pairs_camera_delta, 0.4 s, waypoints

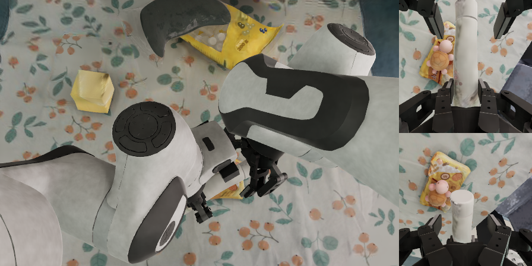R 65 73 770, -38 58 72, 48 79 -39, 68. L -9 110 763, 15 35 92, 48 79 -38, 34. Camera 870, 0 -43 -90

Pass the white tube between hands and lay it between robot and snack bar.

R: position x=-3 y=+3 z=+7 rotation rx=+0.0 ry=-0.8 rz=+0.5 grip=-15 | L: position x=+0 y=+0 z=+0 grip=-17
